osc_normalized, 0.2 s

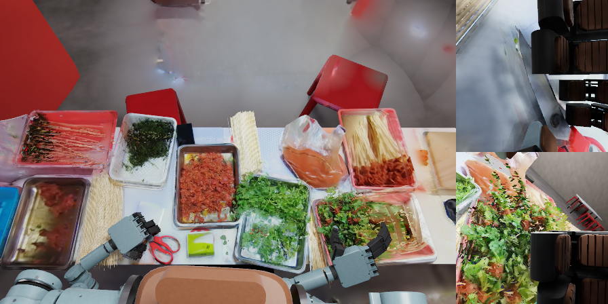R 273 -416 229, 78 -1 -63, -2 100 -3, 124, tips -77 -50 122, -116 -189 105, -91 -202 100, -14 -82 62, 6 -92 53. L 272 281 14, 11 -7 -99, 87 -48 13, 21, tips -71 82 101, -73 117 109, -46 116 103, -12 82 60, 8 92 53. Camera 16 -19 1273, 45 1 -89, 5 -100 1

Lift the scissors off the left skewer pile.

[0.000, 0.000, 0.000, 0.000, 0.000, 0.000, -0.73, 0.000, 0.000, 0.000, 0.000, 0.000, 0.000, 0.000, 0.000, 0.000, 0.000, 0.000, 0.000, 0.000, 0.000, 0.000, 0.001, -0.008, 0.137, 0.000, 0.000, 0.000, 0.80, 0.000, 0.000, 0.000, 0.000, 0.000, 0.000, 0.000, 0.000, 0.000, 0.000, 0.000, 0.000, 0.000, 0.000, 0.000]
